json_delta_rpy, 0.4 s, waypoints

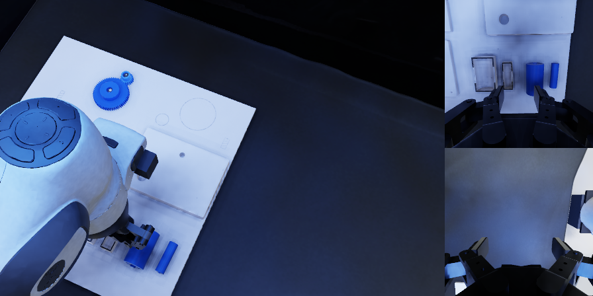R 322 -254 298, -3 0 -100, -100 0 3, 85. L 307 185 92, -1 0 -100, -9 -100 0, 42. Camera 196 -13 787, 37 13 -92, 33 -94 0

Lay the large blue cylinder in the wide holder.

{"left": {"position": {"x": 3.5, "y": -28.4, "z": -10.8}, "rotation": {"roll": -0.4, "pitch": -0.4, "yaw": 0.8}, "grip": 0.50}}
